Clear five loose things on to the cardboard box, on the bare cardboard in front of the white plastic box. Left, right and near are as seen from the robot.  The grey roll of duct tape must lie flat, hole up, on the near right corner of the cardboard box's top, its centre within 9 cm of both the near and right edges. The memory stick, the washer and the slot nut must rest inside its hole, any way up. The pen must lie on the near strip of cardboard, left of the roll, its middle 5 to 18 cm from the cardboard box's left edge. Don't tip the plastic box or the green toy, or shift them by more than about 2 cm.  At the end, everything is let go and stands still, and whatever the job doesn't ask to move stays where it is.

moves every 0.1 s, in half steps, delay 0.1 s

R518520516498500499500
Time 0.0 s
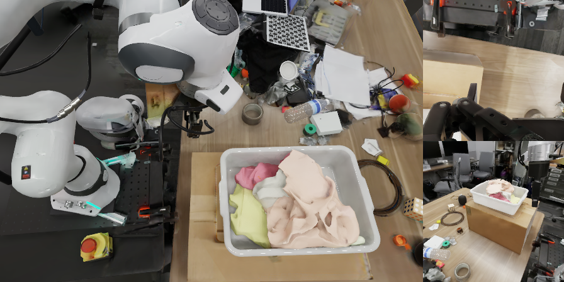C563 R485648343484597515482482597089e381561317

R538540533498500496500
R568572561494498494488
R590598585493498493488
R606614602492500495478
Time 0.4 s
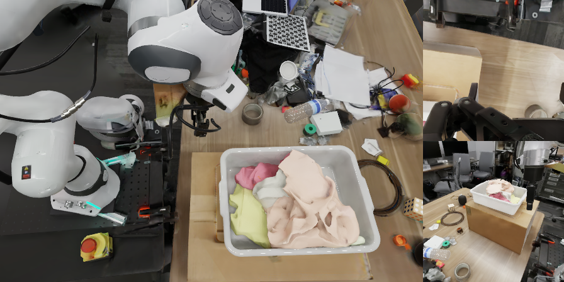C563 R490653347487598514480484597083e386559318

R613622609493500496488
R618620612493500496488
R626618612493500496500
R629618610492500495487
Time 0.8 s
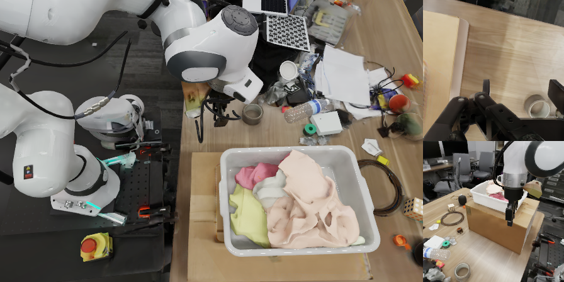C563 R505671361492599509478489597065e407557324

R630618608490500494487
R632620609490500494488
R631620611492500495500
R628626609492500495488
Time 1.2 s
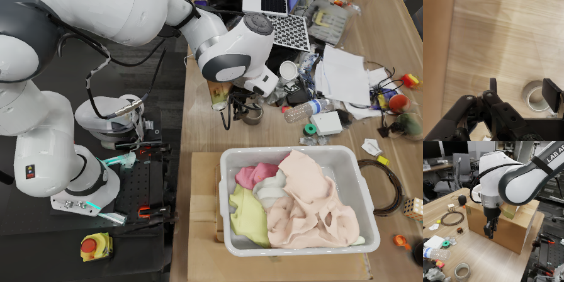C563 R521688375496600505476494597052e432561331

R625634605493502493488
R615646599494502494490
R609656590493502496500
R597666578495502497500
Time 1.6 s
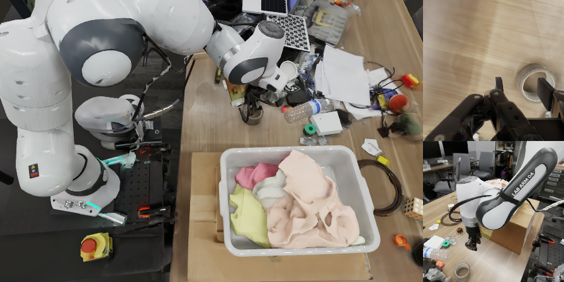C563 R536710391498600502475498597040e456577340

R590674571495504497500
R570626551
R552576530
R539526517
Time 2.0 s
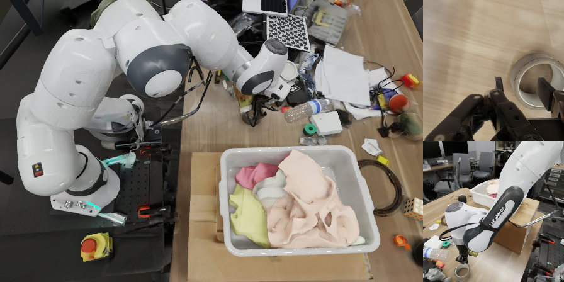C563 R543730398498600501475498597040e468591347

R531496508499502494500
R524484503
R516488501
R510492499
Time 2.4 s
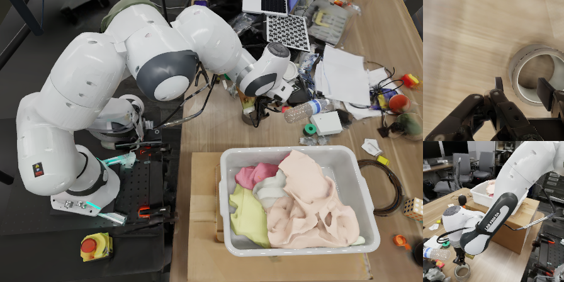C563 R547732400499600502475498597040e470596349

R502496497
hold
R497500498
R497500498
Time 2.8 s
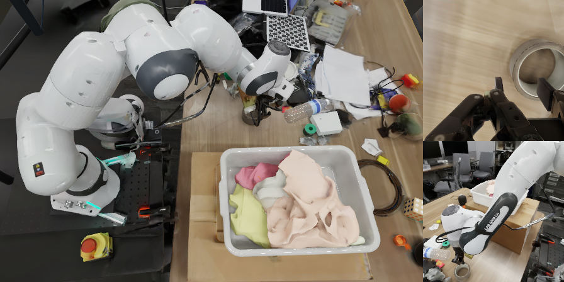C563 R548732400500600501476499597040e470596349

R497498498
hold
hold
hold
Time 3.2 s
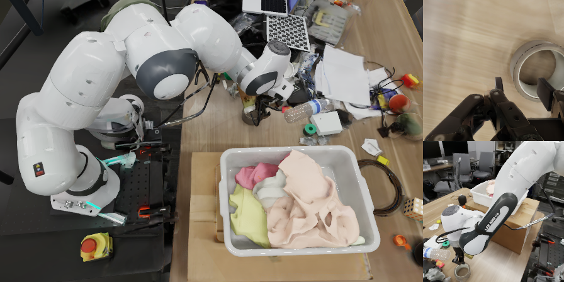C563 R548732400500600500476500597040e470596349

hold
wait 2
R501520503
R501540506
R501564506
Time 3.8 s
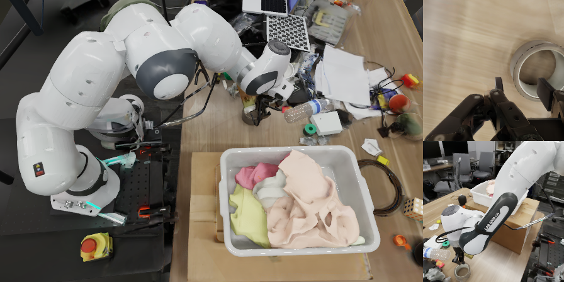C563 R548732400500600500476500597040e470596349

R503582507
R509588508
R514588511
R517564511
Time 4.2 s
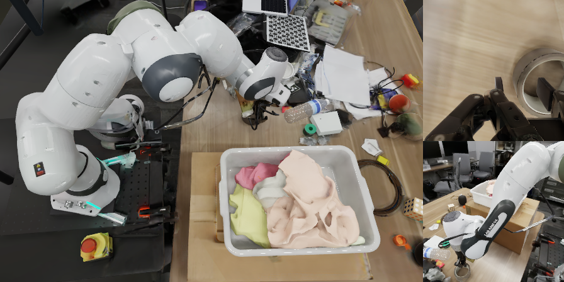C563 R546740399498600499476500597040e472600351

R517542511
R516524512
R514516511
R512514510502500497460
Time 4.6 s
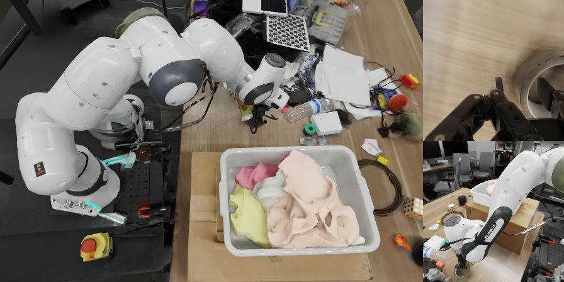C563 R547745400498600499476500597040e474604352

R511516509502500497460
R510516506502500497463
R507514504501500498473
R503508502501500498483
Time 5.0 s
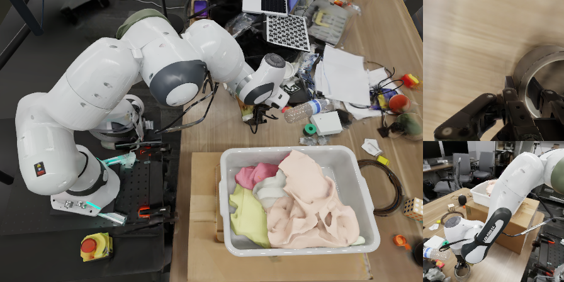C563 R548746401499600500476500597014e474605352

R502504501500500500491
R500504500500500500492
R500504500500500500492
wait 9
R495466497500502500492
R490428494
R473378483500506500492
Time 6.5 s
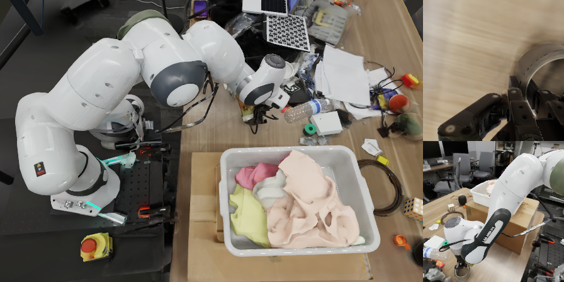C563 R548746401500600500476500597009e474604352

R453328470500508500492
R416304445498510503492
R384298422498510506492
R356312402498510506492
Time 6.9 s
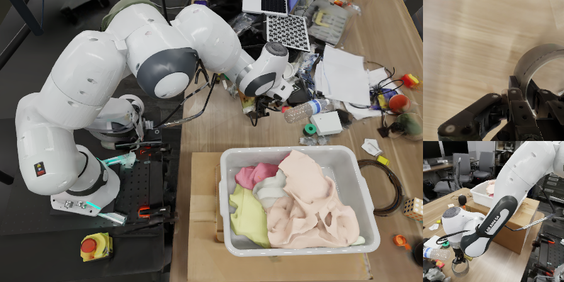C563 R547727399503600500479500598009e466591348

R338330389500510507492
R325344383500510507492
R321352383500510507492
R319354386501508506492
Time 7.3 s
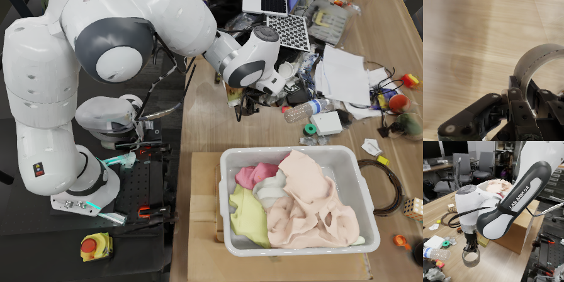C563 R533709388502600500485501599009e451573341

R322354388501506506492
R323356386502504504492
R326358386501504503492
R333366376502504501492
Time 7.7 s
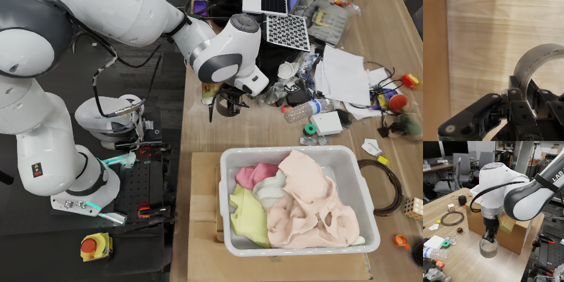C563 R515690375500600499490501600009e427560331

R339374365502504501492
R355392347503506499492
R368408334503506499492
R390432322504506500492
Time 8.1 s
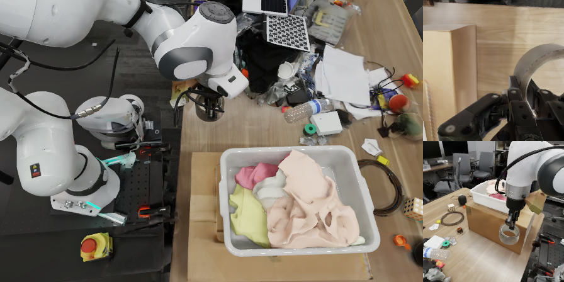C563 R498673358500600498495502600009e399557320

R407450314504504500492
R429472309503504499492
R443486308
R454498310500502500492
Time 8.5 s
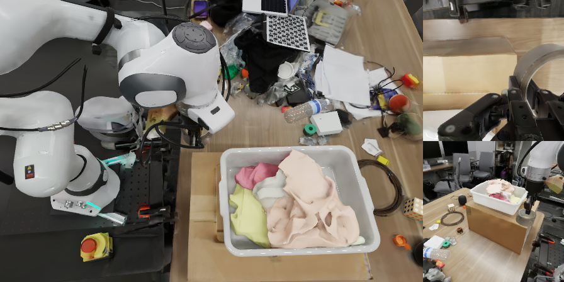C563 R490664330500600500501500600009e379561314

R461502315502502501492
R465504319501502503492
R470504323501502503492
R478502325
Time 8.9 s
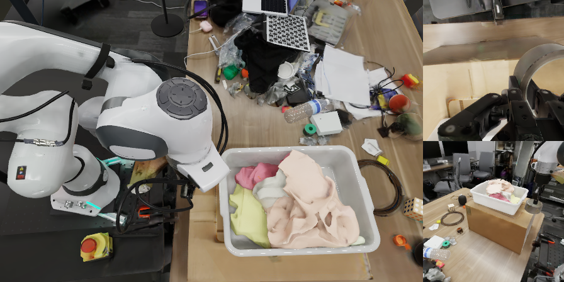C563 R488664301501600500505500600009e375563315

R486500323502500501492
R491502322501500503492
R494504319501502503492
R503514330
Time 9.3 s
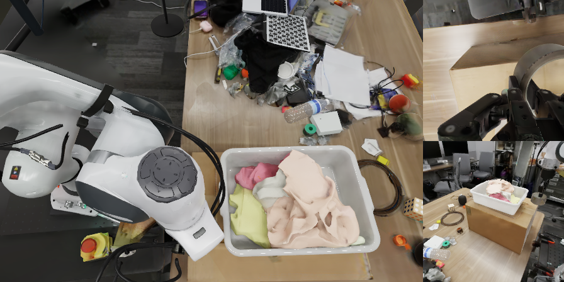C563 R486664274502600500510500600009e380561314

R511524337501500506492
R532546393501498506492
R552564443501496506492
R546552487504494505492
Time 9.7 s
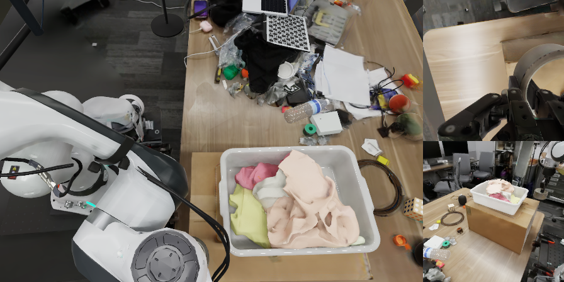C563 R489669249501600498514502599009e395558311

R532534509505492503492
R515512514506494502492
R503496514507494497492
R499490516508494495492
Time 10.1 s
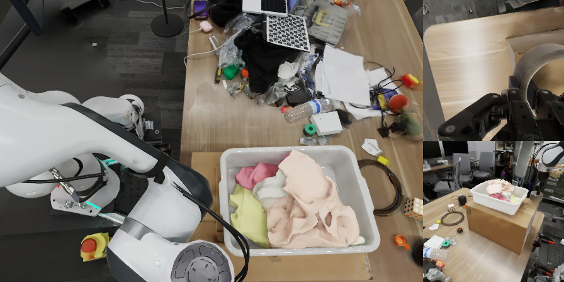C563 R493674248498600497513503599009e406557309

R497490519508494495492
R494492517507496497492
R492494516506496499492
R490496512
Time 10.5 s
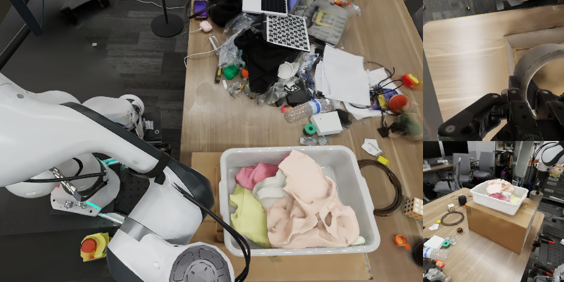C563 R494673249500600499511501599009e405557309

R489498510
R491502506
R492504505
R496504502
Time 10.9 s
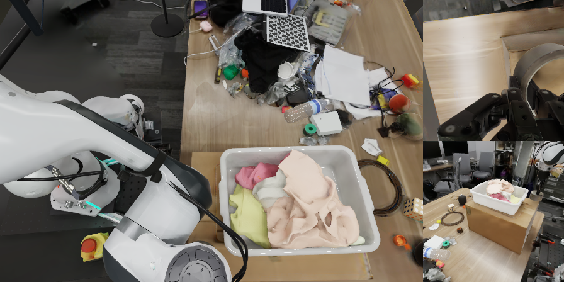C563 R493673250500600500510500599009e404557310

hold
hold
hold
hold
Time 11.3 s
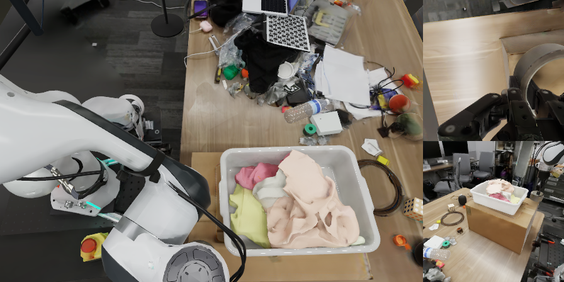C563 R493673250500600501510499599009e404557310

hold
hold
R512514500
R519526503
R523538505
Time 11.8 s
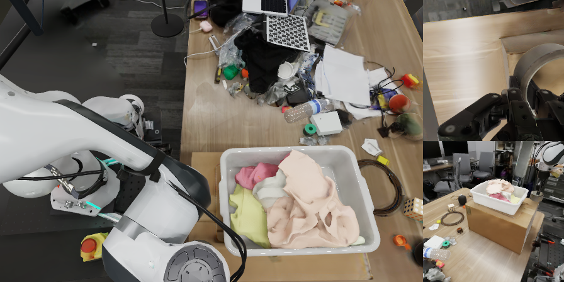C563 R493673251500600501510499599009e404557310

R526546504
R522546502
R519542500
R515530498
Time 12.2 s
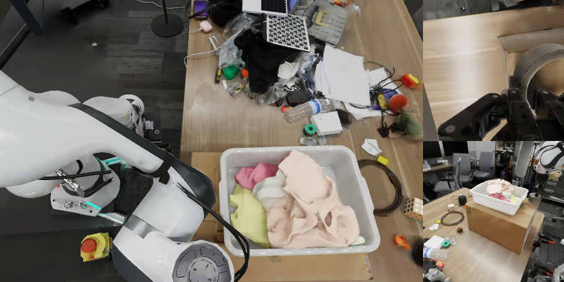C563 R494678251499600501511499599009e408557310

R514520497
R513512499
R513508499
R513506499
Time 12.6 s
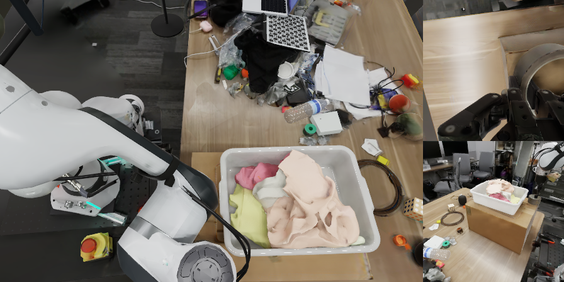C563 R495680251499600501511500599009e410557309

R513506499
R510506499499500497526
R506506499498500499526
R502504497500500500525
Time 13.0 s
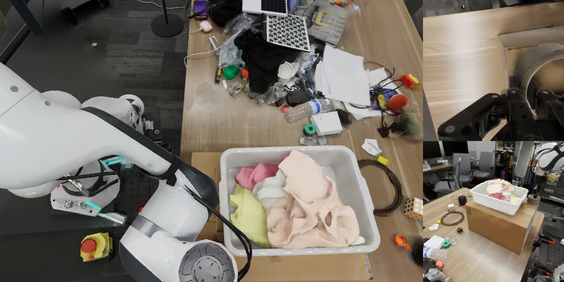C563 R496681252500600500510500599014e411557309

R499504497500500500515
R499502497500500500506
hold
hold
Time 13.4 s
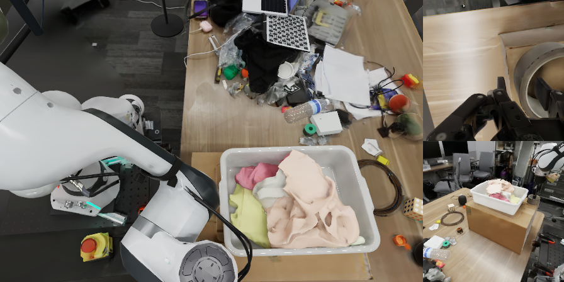C563 R496681251500600500510500599035e411557309

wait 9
R498466499
R497434501
R492404521500496500500
R482384543500490500500
R468408596498476499500
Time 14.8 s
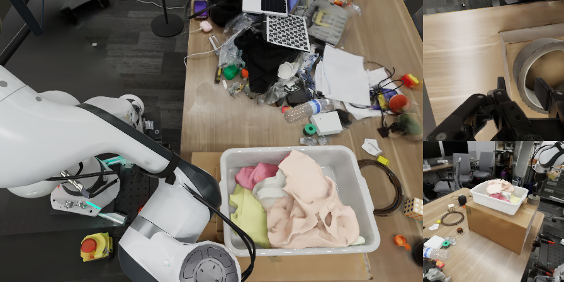C563 R497675252500600501509499600035e408557310

R456440638497466498500
R447472670494460498500
R440492685494456498500
R441500687492456497500
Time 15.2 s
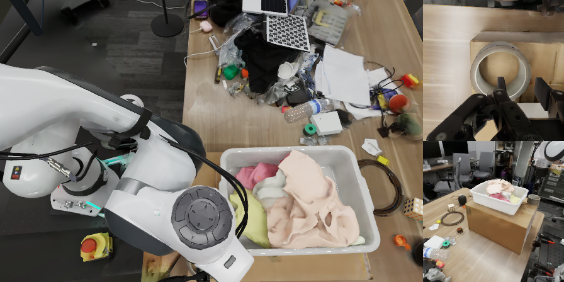C563 R495666270501600502491499600035e393558312

R444502682493456496500
R450504677492456495500
R454506674492456495500
R460506673493456496500
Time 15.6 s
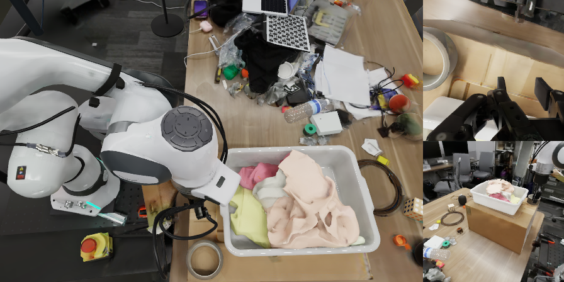C563 R491667298502600501465500594035e379561312

R466508675493458496500
R474514673493458496500
R480522671493458496500
R492534667494458494500
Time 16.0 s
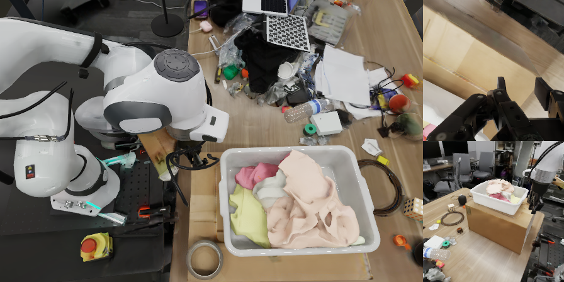C563 R488669326504600500442502582035e375564309

R503544665493456496500
R516558659495456497500
R527570659494456498500
R542580654493456500500
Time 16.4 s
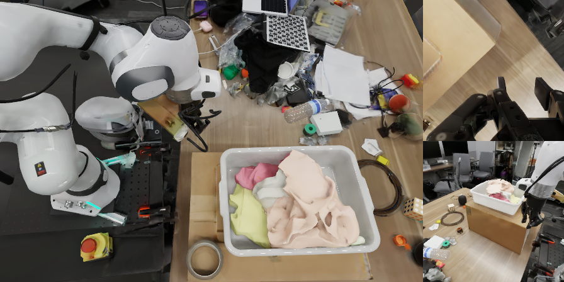C563 R488675355508600501422506562035e386560310

R553586652492454502500
R563596651492454502500
R569602650492452502500
R572606649492452502500
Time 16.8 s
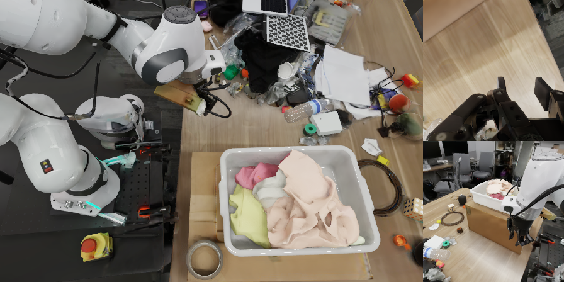C563 R493685374510600501411508545035e404557320

R574608648493450500500
R575608651493450500500
R575606651494450498500
R574606653494450498500
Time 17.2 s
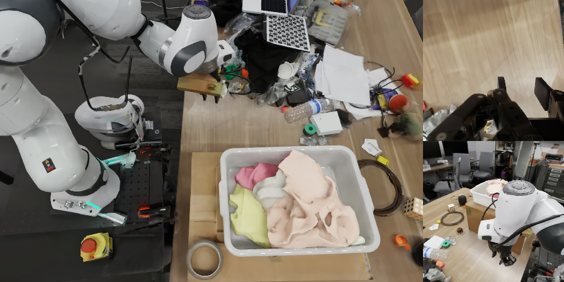C563 R502699395510599501403510521035e426561336

R575604656494450498500
R570602655497454498500
R567600656497456498500
R556596651497464498500
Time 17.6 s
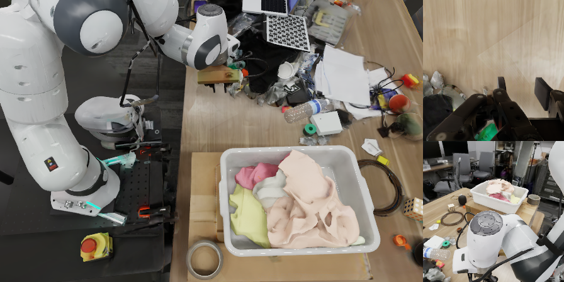C563 R510713416510599502401510497035e443572351

R548592649497470498500
R535586643498478499500
R527580637497484498500
R520574630496490500500
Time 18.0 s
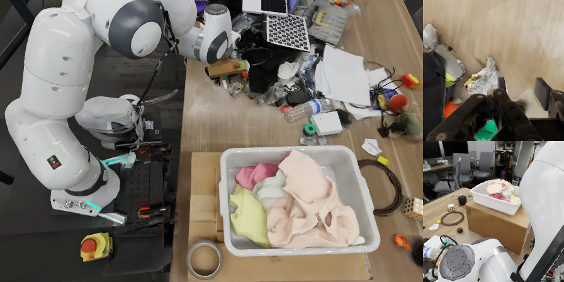C563 R515726437511599503402511482035e453588364

R514568627496494500500
R515546592
R516528557
R517510525
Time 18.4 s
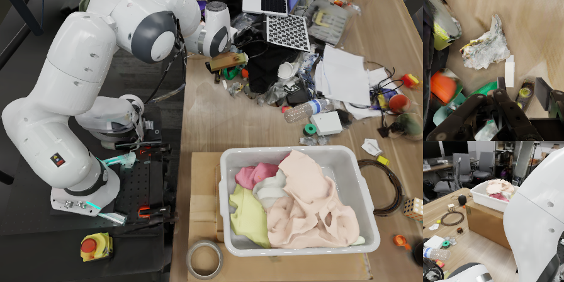C563 R515737454510599503403511477035e456601374

R516498508
R513492501
R510490499
R508494498
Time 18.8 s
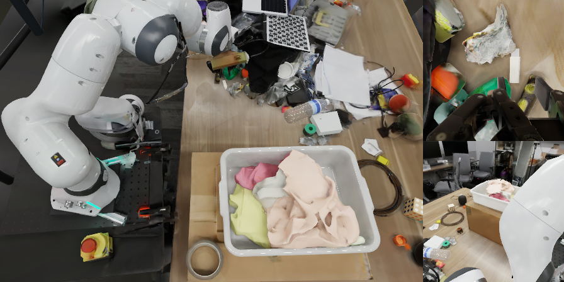C563 R516737455511599502403511477035e457604375

R503498499
hold
hold
hold
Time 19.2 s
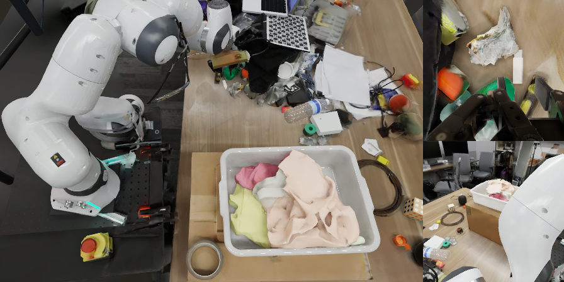C563 R517736455511599502403511479035e457604375

hold
hold
hold
hold
R502522497500498500492
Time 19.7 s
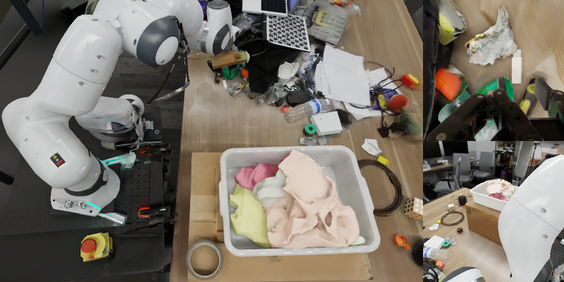C563 R517737455511599502403511479035e457604375

R502546494500498500492
R502564494501498498494
R504574498
R508566503
